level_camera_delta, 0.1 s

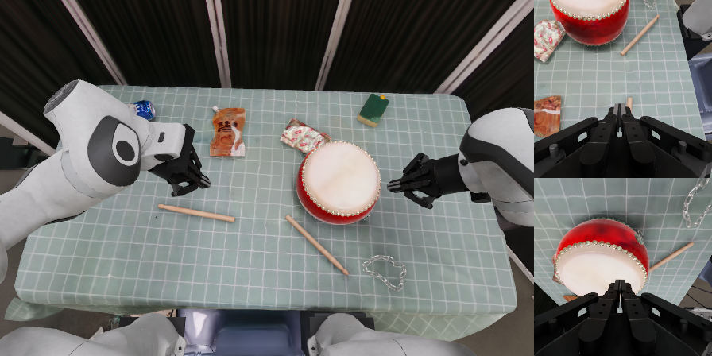R 312 639 228, -53 85 9, -10 5 -99, 1. L -146 644 240, 47 88 -8, -8 -5 -100, 1. Camera 855, 1 93 36, 100 -1 0

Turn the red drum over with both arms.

R528533514499500517499 L539533522498503484499
